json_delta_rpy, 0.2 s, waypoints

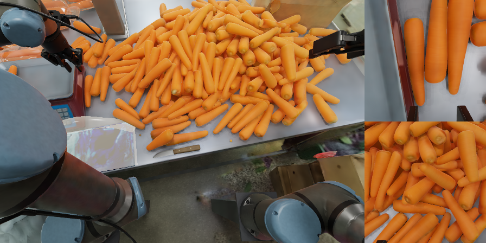R 378 -369 428, 48 -2 -88, -3 -100 1, 87. L 545 407 196, 0 3 -100, 5 -100 -3, 38. Camera 72 -5 747, 40 -2 -92, -2 -100 1

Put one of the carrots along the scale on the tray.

{"left": {"position": {"x": -11.8, "y": -20.4, "z": -72.0}, "rotation": {"roll": -0.5, "pitch": 1.8, "yaw": 0.6}}}
